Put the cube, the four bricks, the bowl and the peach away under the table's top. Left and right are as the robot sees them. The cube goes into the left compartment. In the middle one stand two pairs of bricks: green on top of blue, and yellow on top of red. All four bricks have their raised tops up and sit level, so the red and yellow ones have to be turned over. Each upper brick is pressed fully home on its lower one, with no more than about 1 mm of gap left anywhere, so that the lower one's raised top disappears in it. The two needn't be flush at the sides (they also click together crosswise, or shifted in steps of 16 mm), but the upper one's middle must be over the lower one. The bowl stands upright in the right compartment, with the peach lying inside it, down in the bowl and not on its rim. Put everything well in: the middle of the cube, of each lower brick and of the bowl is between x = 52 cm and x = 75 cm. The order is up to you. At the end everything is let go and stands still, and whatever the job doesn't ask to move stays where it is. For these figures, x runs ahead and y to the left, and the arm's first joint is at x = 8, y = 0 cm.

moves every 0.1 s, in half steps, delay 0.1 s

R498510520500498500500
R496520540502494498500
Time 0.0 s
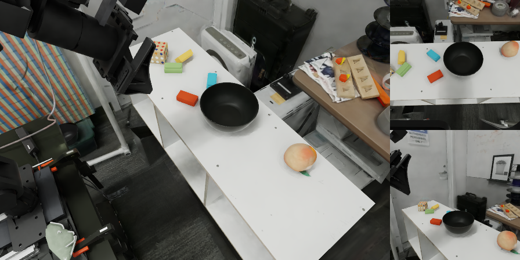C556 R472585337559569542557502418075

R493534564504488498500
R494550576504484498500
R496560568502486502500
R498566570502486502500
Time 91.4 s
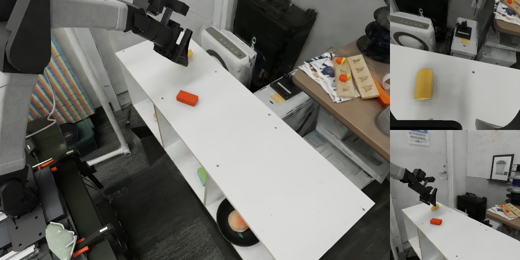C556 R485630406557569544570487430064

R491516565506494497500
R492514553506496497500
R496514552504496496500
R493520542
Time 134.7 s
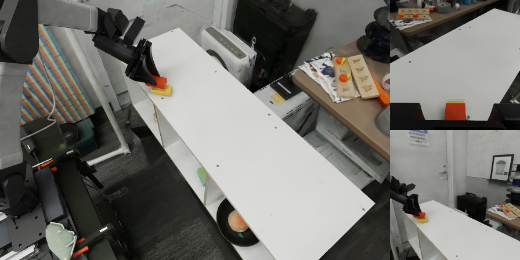C556 R468636388586548483480500402028

R523508496
R518506498
R512504499
R508502501
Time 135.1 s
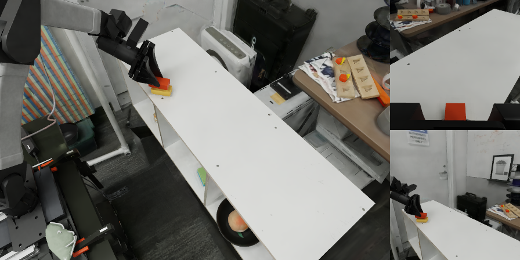C556 R470637388587547483480501402028

R506502499
R504504498
R504504496
R504504496
R504504496
R502504498
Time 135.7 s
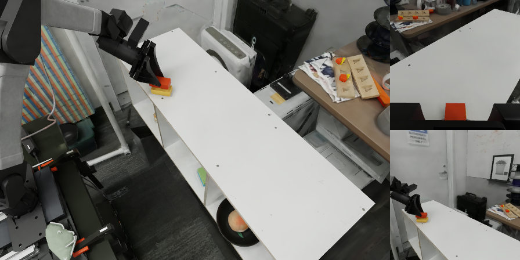C556 R471636388587547483480501402028

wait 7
R498506500
R498510498
R498516498496498502490
R498520496
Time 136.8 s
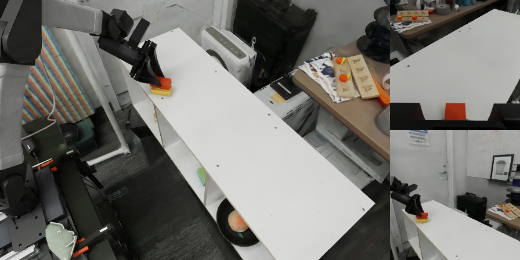C556 R471637388587547483480502402028

R498522496
R497526494494500503490
R497530494494500503490
R497534494492500503490
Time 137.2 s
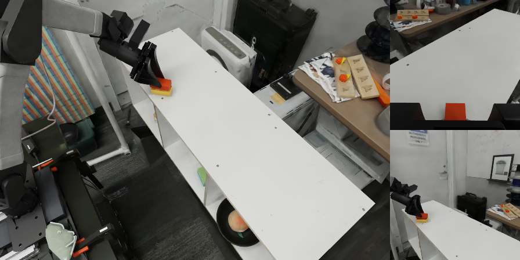C556 R471638387587546482480500402028

R496530496494500503490
R494528495493500505490
R494528497495500506490
R492528497495498506490
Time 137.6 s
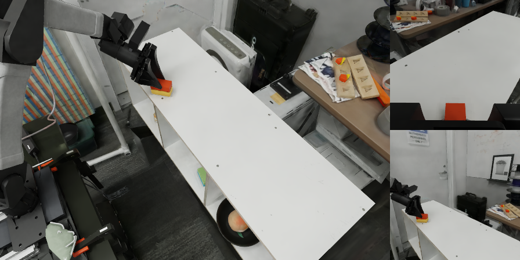C556 R472638387587545482480500402028

R492528497495498508490
R492528497495498508490
R494528497495500508490
R492526499497498508490
R481552490494498517490
R468574482491496527490
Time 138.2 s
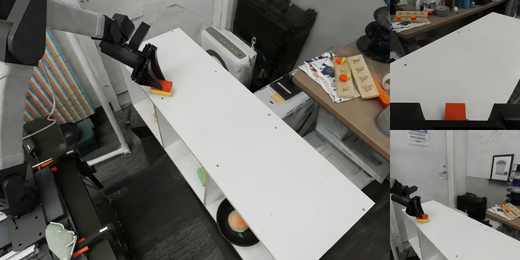C556 R472639387588544481480498402028

R462582480488496531490
R449606470485494541490
R436630461480494550490
R436628461480494550490
R436628461481494548490
R436628461483494548490
R438628461483494548490
R438628461483494548490
R438628461483494548490
R438628461483494548490
R436628461483494548490
R438628461483494548490
R438628461483494548490
R438628461483494548490
R436628461483494548490
R438628461483494548490
R500500500500500500490
hold
R498506500
R496508500
R504490504502500498490
R509474507505502492490
R515450510510502487490
R519426514514504483490
R520414516516504482490
R520404518520504480490
R520404516520504482490
R518406516518504482490
R518406516518504482490
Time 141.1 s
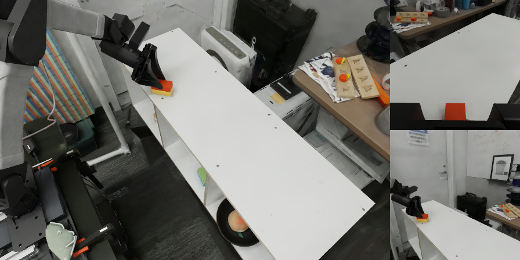C556 R472639387588544481479498402028

R518408516518504482490
R519408514518504482490
R519408514518504482490
R519414514516504482490
R515434512514504485490
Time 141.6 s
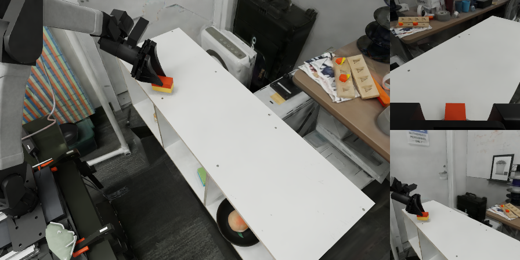C556 R473634388589541482479502402028

R509464505507502491490
R502496498
R498514496
R496516496
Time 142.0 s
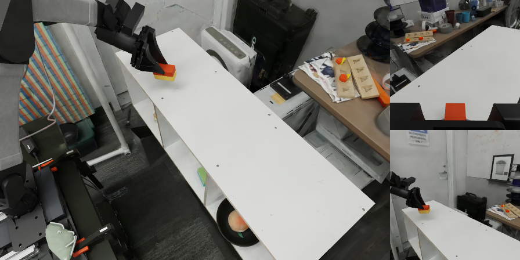C556 R475625390591537483478510403028

R496516496
R496516496
R496516496
R498512498
R498510498
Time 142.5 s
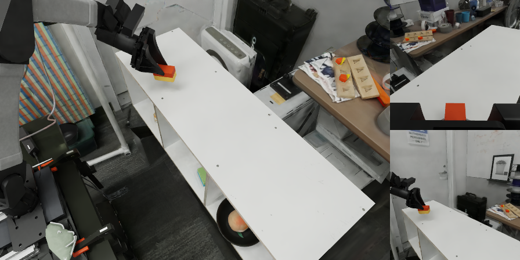C556 R475626389591537483478509403028

R498508500
R498508500
R498508500
R500506500
R500506500
R500506500
R500506500
R500506500
R498506500
R498506500
R500506500
R500506500
hold
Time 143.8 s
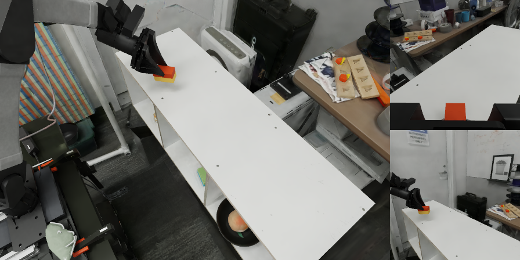C556 R475626389591537483478509403028

hold
hold
hold
R505496491502500504490
R510494481503502506490
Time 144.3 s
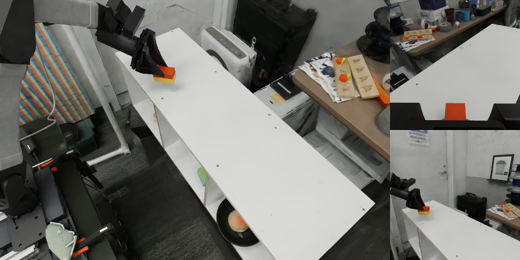C556 R475627389591538483478508403028

R515492472508504515490
R517482470515506524490
R517470474524508533490
R513460473532508540490
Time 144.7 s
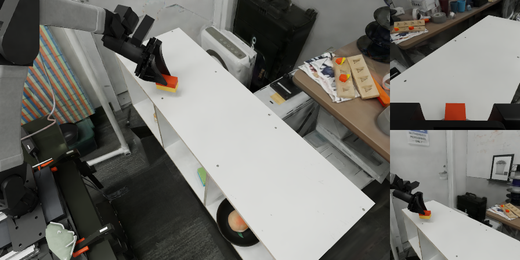C556 R478632383585548480474506404028

R507458475533510544490
R505462476535510546490
R500470478535510548490
R498470482535510548490
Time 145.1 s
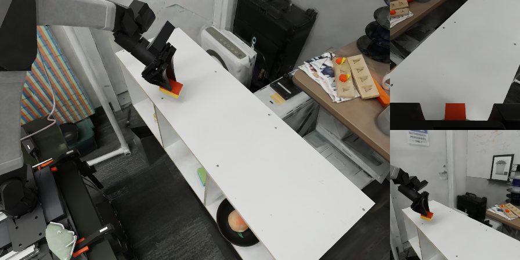C556 R481632377573566481466510407028

R498464486537510548490
R499458488537510546490
R499456488537510546490
R499458488537510546490
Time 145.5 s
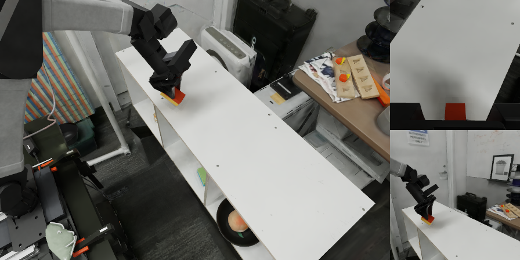C556 R484634371549586487454512412028

R497462488537510546490
R495468487535508546490
R493478487533508548490
R492488485531506550490
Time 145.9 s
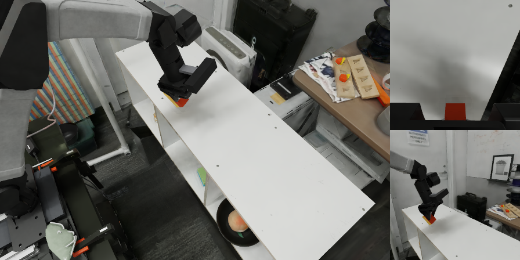C556 R487631367530595498445515418028

R490502485528504551490
R486510482526504553490
R484510482526504555490
R486504484528504553490
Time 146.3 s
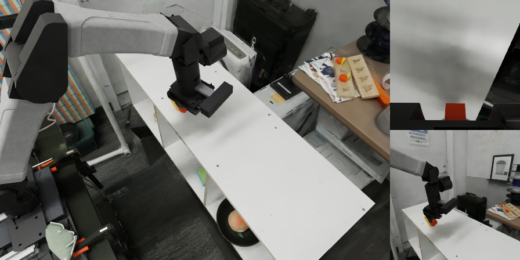C556 R490634362507599510436512424028

R487502487528506551490
R487500487528506551490
R487500489527506547490
R487500490523504543490
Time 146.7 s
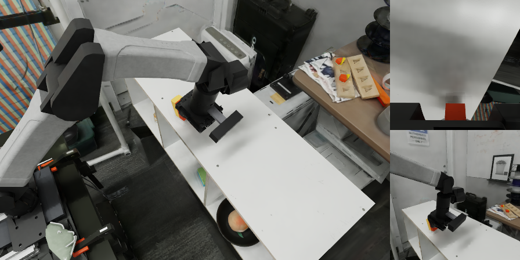C556 R491638358484596523430505429028

R484492496517502530490
R486492500514500520490
R488490503509498513490
R494494503507498509490
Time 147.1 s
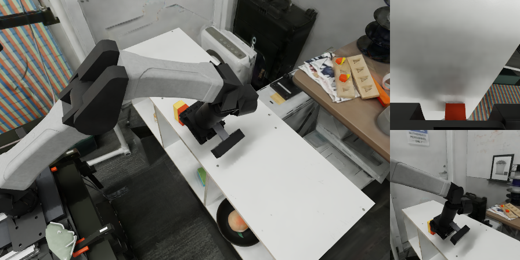C556 R491641356471591531427500431028

R493498505505498507490
R496502504
R498502502
R498508502
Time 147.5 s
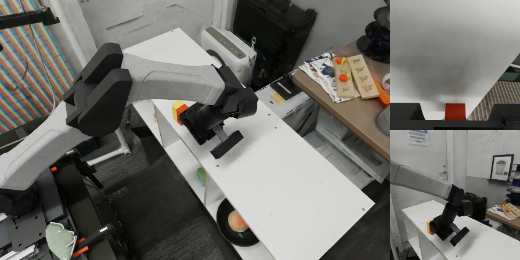C556 R490642357468589533428499431028

R498510500
R496510500
R496508500
R496508500
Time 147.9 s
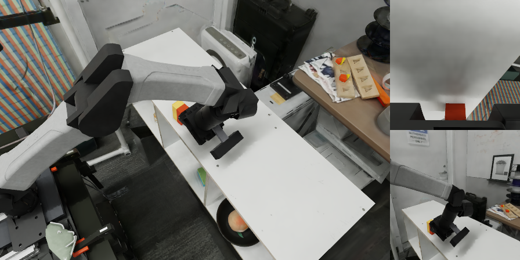C556 R490642357468588534428500431028

R496508500
R496510500
R496508500
R498508498
R498508498
R498508498
R498508498
R498508496
R500508496
R500508496
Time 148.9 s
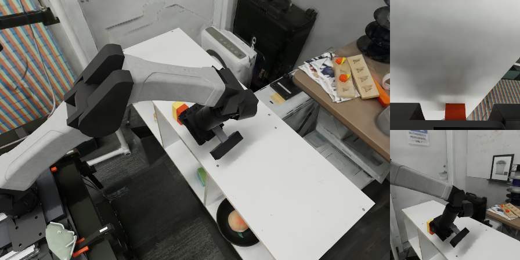C556 R490642357467588535428500431028

R500508496496500500537
R500506496496500500537
R500506496496500500534
R502490502502500498513
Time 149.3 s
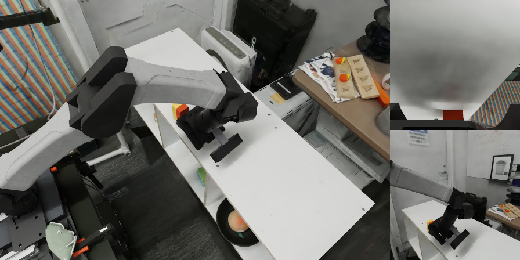C556 R490645355466589532428497431059

R505474509504500496500
R505472509507500495500
R505472509507500495500
R505472509506500497500
R505472509504502496500
R505474509504500496500
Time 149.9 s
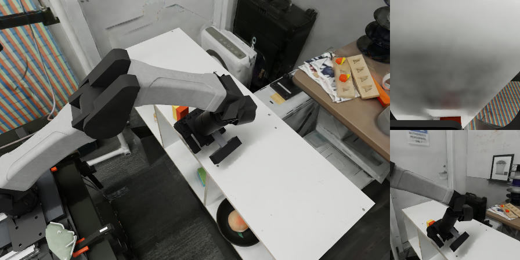C556 R489646355466589531428496431064

R507468507504502496500
R506466503
R506466501
R504466496
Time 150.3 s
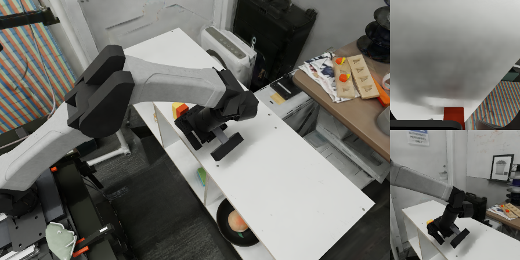C556 R490642356468589533428499431064

R503466494
R501466492500502502500
R499468492
R501468492500498500500
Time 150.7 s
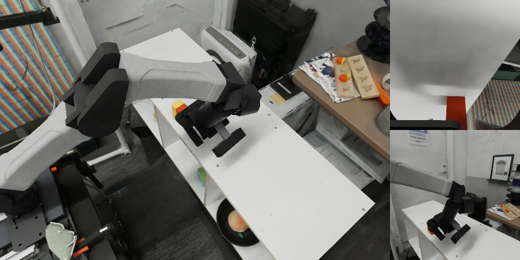C556 R491637356468589533428500431064

R501474494501488492500
R500480496501480488500
R498486496500468482500
R501490492499460476500
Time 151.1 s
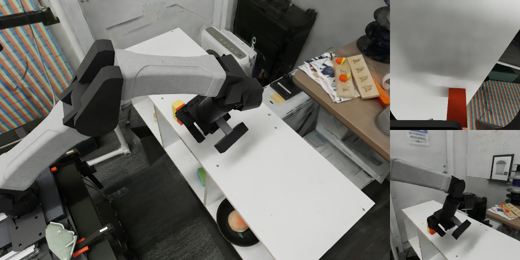C556 R492633356470589534432505427064

R497496492497454473500
R495504489495450473500
R497502488495448473500
R501500488493448471500
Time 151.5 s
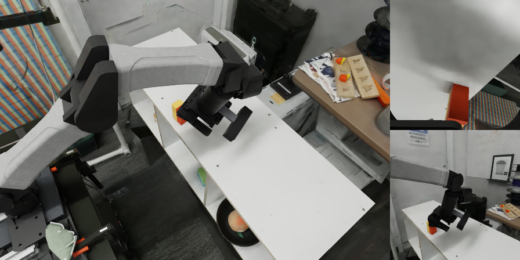C556 R491631357476592529452515414064

R502502486493448473500
R500506486491448475500
R500506486489446477500
R500508486489446477500
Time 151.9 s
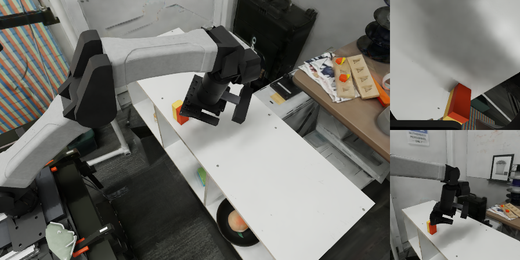C556 R492629358482595525474520406064

R500512486488446479500
R496522483486446482500
R498520484486446480500
R500518486486446480500
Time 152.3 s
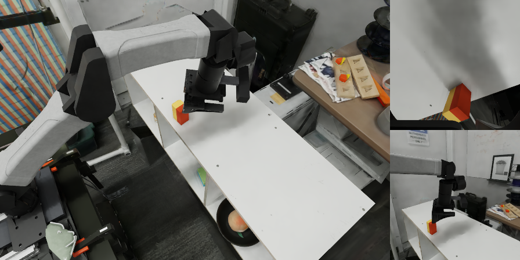C556 R491627359488597520502520402064

R499518488484446480500
R503516488486446478500
R505512491486446478500
R507508491486446478500
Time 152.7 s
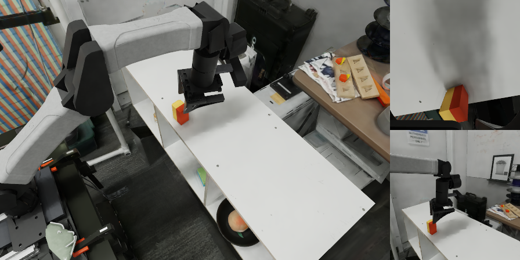C556 R489629359493599513532514406064

R509504491486446480500
R509506491484444482500
R507506491482444482500
R509504491482444484500
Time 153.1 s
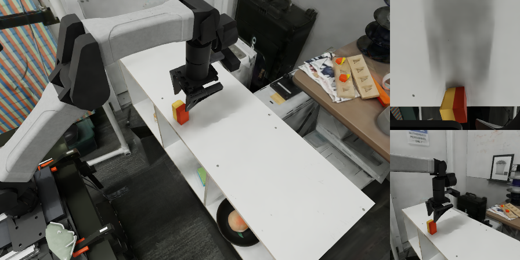C556 R489628360498600507557507418064

R507502491481444486500
R509500491481444486500
R507502489479446488500
R507500489477446489500
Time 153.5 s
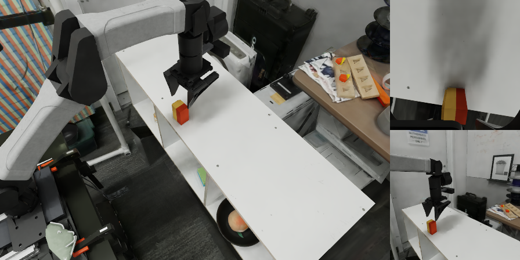C556 R488628361502600502577499436064

R505500489477446489500
R505500489477444489500
R504504486475444491500
R505504489475444491500
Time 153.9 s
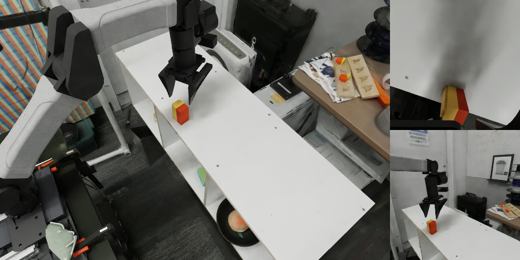C556 R487628361506600496590493457064

R509502491475446491500
R509500493475446491500
R509500493475446493500
R509500491474446495500
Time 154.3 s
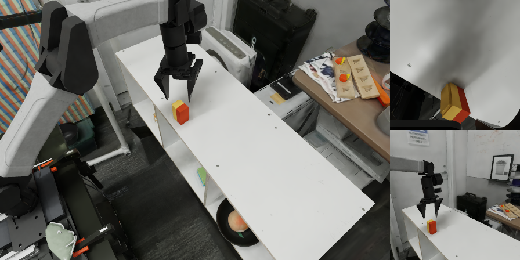C556 R486628362511599488598488486064

R509500493474446495500
R509500493472446495500
R509498493472446495500
R509498495472446497500
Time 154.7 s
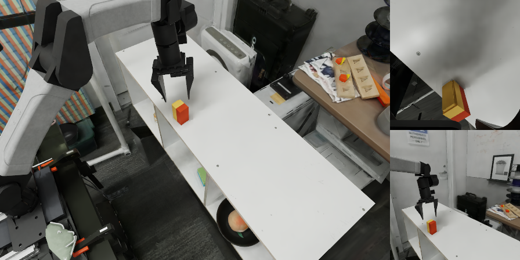C556 R485628362514597482599488510064

R511498495472446497500
R510498497470446497500
R510498497470446499500
R508496497470446499500
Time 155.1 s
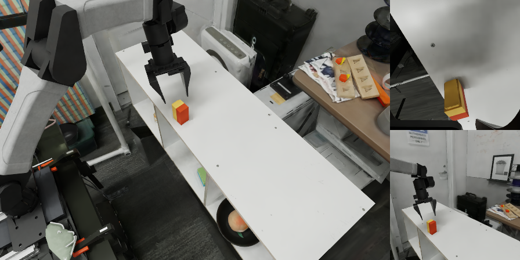C556 R485628362519595475593491537064

R508496499470450499500
R508496497472452499500
R506494503478460498500
R502496502482468498500
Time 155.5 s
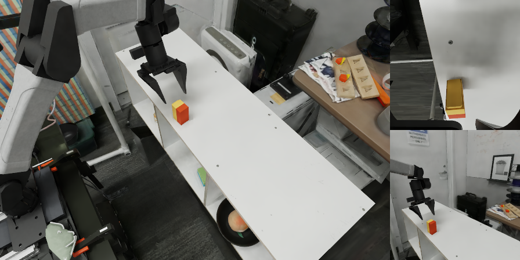C556 R484628363523592470581498558064

R504496504486480496500
R501496506491486495500
R499498506492490495500
R497498506494492495500
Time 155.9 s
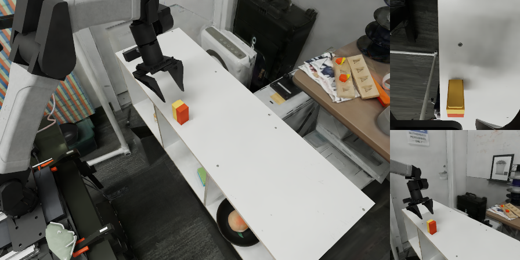C556 R482627365526591469574501567064

R498498504494492495500
R500500498494494495500
R504500496494496495500
R507500495494498495500
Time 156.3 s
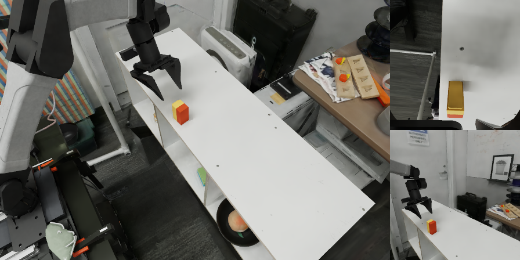C556 R481627366527591469573501568064

R509502495494498495500
R507502495494498495500
R507502495
R504504496
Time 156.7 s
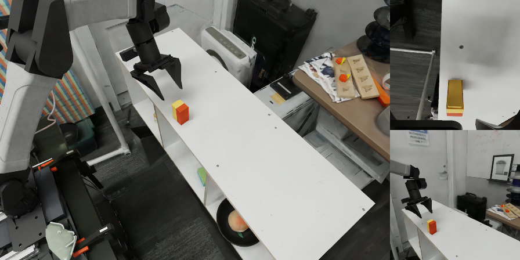C556 R482626365529590468572501569064

R502502498
R500504498
R498504500
R498506500
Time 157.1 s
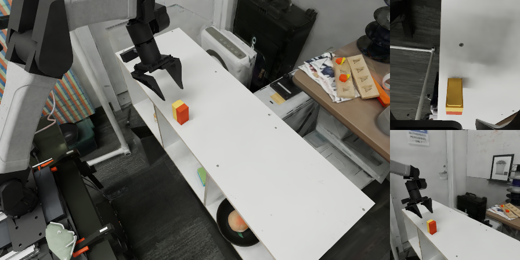C556 R482626365530590468572501569064

R498506500
R498504500
R498504500
R498504500
R498504500
R505520494
R510536487500502502500
R514546485500504500500
R515542490
R519534494504506498500
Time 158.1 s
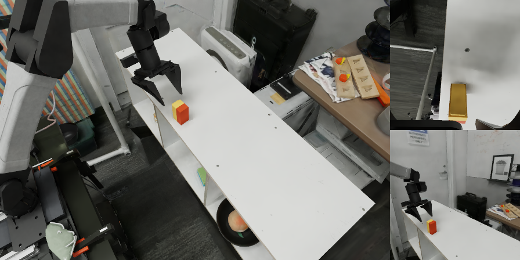C556 R482631364529590466572503569064

R519530494502506498500
R517530492
R513534491
R511540487
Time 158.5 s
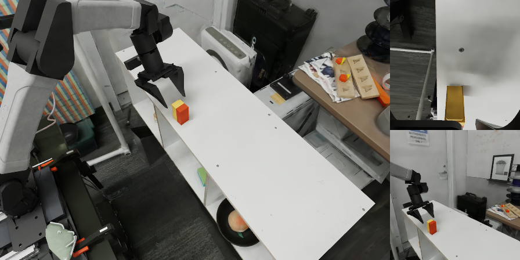C556 R484633363530590468573500568064

R511540487
R509536489
R509534489
R509534489
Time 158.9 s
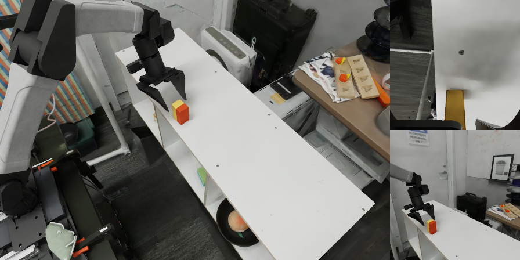C556 R485636363530590468574500568064

R509532489
R509528489
R507524491
R505522491
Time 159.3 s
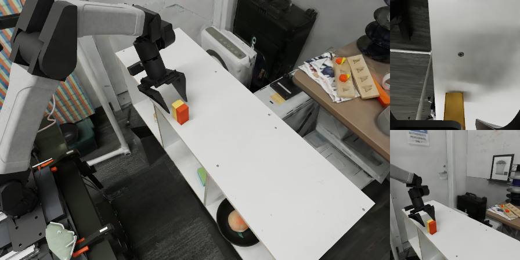C556 R485637362530590468574499568064

R505522491
R505522491
R503518490
R503510494
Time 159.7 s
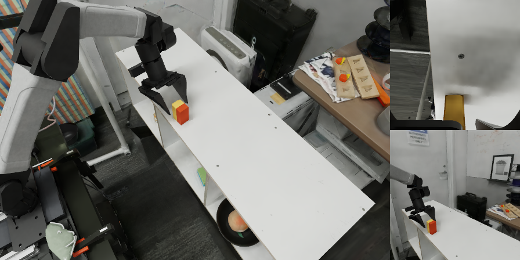C556 R485639362529590467574501568064

hold
hold
hold
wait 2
R500498502502500500460
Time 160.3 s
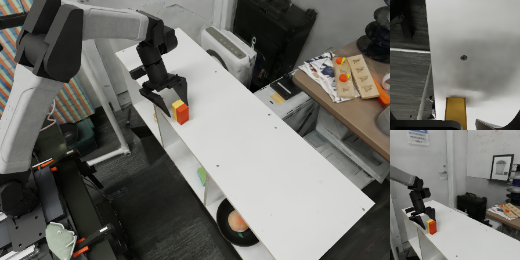C556 R486640361529590466574502567064

R500498502502500500460
R500498502502500500460
R500498502502500500471
R500498502502500500473
